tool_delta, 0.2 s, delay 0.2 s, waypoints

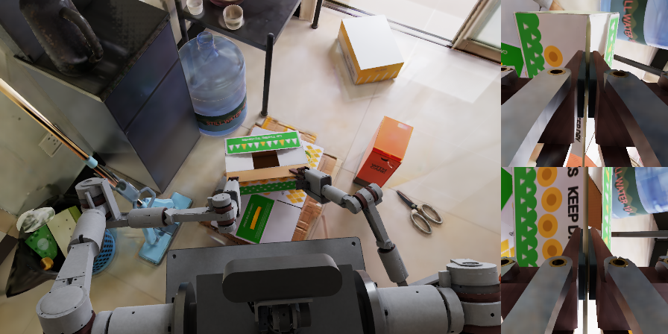R 129 1198 523, -42 68 60, -9 -69 72, 2. L -65 1189 491, 3 72 70, -9 -69 72, 2. Camera 1503, -1 91 41, 100 1 0

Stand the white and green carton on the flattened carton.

R503454491524500509498 L498456492526500497498
